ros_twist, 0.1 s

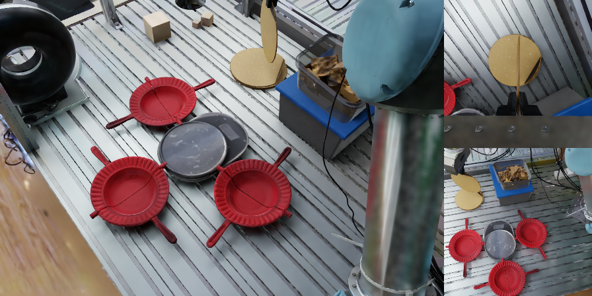R 668 -216 213, 0 0 -100, -51 -86 0, 3. Camera 141 399 729, 44 -39 -81, -65 -76 2

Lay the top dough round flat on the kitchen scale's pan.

twist: {linear: {x: -0.027, y: 0.137, z: 0.014}, angular: {x: -0.01, y: -0.02, z: -0.38}}
gripper: {position: 0.000}
